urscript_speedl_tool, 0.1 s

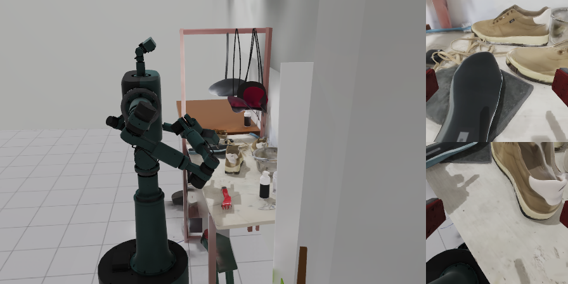R -17 679 1816, 33 69 64, 89 0 -45, 86. L -54 728 2098, 93 31 21, 23 0 -97, 84. Camera 855, 0 34 94, 100 0 0

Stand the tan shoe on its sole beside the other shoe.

halt
